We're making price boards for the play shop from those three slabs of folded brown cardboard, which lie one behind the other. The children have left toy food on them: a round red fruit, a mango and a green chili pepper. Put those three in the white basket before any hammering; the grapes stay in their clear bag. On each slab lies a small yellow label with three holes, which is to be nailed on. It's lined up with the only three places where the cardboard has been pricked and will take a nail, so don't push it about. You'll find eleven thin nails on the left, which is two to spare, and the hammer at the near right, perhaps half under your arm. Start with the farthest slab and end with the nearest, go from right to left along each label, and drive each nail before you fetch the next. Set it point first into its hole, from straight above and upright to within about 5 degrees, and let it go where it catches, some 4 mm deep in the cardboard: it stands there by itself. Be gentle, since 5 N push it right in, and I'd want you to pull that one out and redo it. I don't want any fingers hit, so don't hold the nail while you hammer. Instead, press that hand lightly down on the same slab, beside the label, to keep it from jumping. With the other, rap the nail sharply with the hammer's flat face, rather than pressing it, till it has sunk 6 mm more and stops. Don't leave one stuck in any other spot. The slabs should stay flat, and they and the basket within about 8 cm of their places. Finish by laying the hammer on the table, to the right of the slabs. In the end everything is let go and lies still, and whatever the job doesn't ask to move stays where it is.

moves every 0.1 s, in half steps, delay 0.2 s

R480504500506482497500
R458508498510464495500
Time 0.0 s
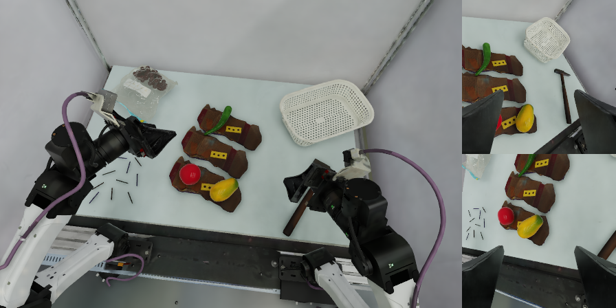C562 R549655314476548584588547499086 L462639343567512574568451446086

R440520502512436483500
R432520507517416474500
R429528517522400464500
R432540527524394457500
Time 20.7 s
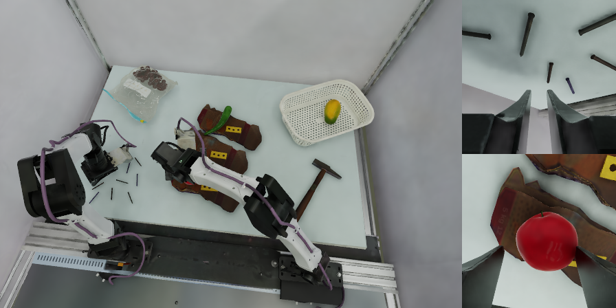C562 R468719349495584555600501507085 L382731344482598494559506420019

R504542504493498495500
R504538504493498495500
R506538503493498495460
R506540503493498495460
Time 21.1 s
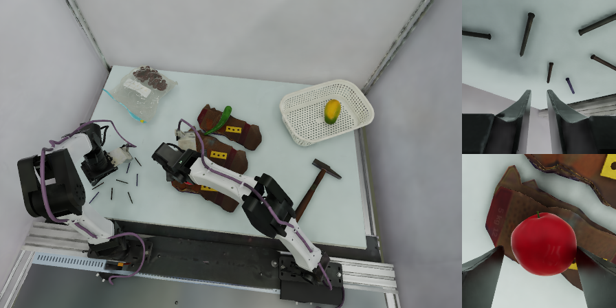C562 R469721349496584554600500507085 L382731344482598494559506420019

R504536504496498496460
R506528501496498496460
R506526501496498496460
R506526501496500496460
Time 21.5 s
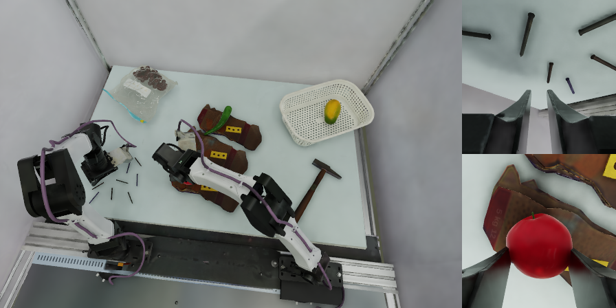C562 R468722349496584553600500507065 L382731344482598494559506420019

R506526501
R506526501
R506526501
R506526501
R506526501
R506526501
R506526501
R506526501
R499500506500500504490
R493476509503498510490
R490428519512494519490
R489380527519492530490
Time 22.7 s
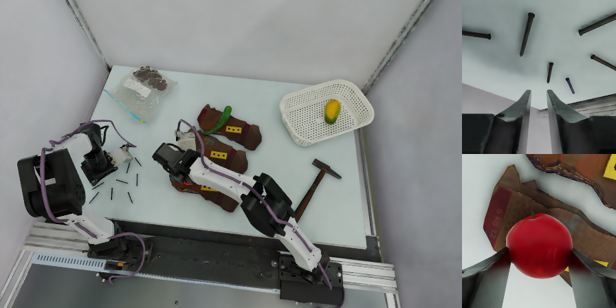C562 R468722350496584553600499508065 L382731344482598494559506420019

R517342547528488535490
R545310562534486539490
R586324572536488533490
R612354577533490525490
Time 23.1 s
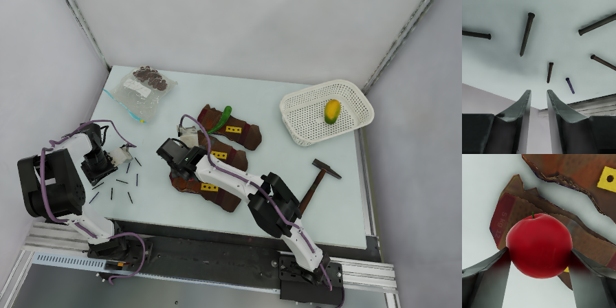C562 R472712353487581558599508512065 L382731344482598494559506420019

R630402573527492511490
R634434571522492504490
R634448567520492500490
R632450567520492498490
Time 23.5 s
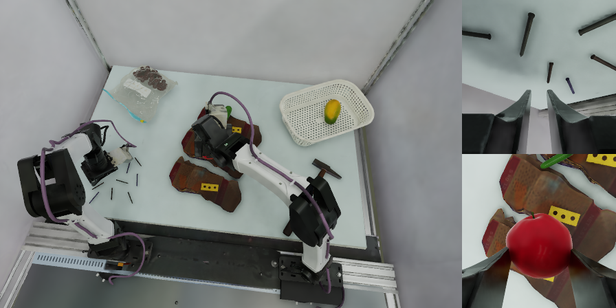C562 R494698366483573566599513511065 L382731344482598494559506420019

R632448567520492498490
R632448569520492496490
R632456567516492494490
R633464565513492491490
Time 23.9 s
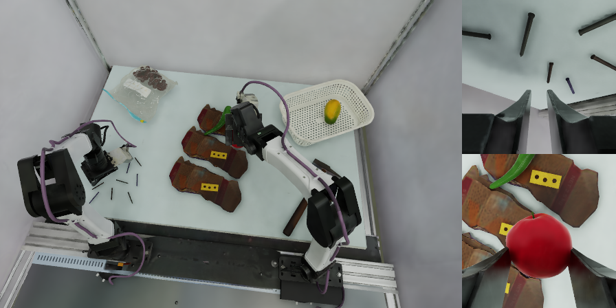C562 R516698375487572568599509509065 L382731344482598494559506420019

R633474559507492491490
R631480559503492490490
R627488563499492490490
R626496568495492490490
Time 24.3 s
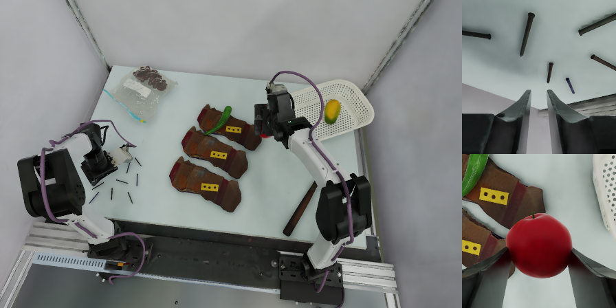C562 R543698385494572569600503506065 L382731344482598494559506420019

R625508564491492493490
R625512560489494495490
R623518564490496497490
R622524568490498499490
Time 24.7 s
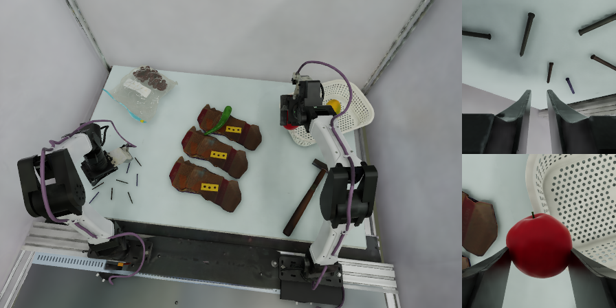C562 R564701395499575566600499503065 L382731344482598494559506420019

R603536568490498501490
R587548563492500501490
R553560543490498503490
R527564527488496505490
